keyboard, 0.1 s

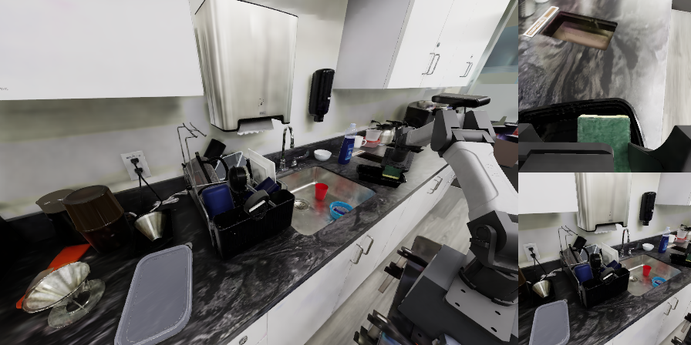R 699 405 761, 46 70 55, 77 -1 -64, 62. Camera 620, -1 47 88, 100 1 0

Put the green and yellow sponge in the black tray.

> f6 s1 x1
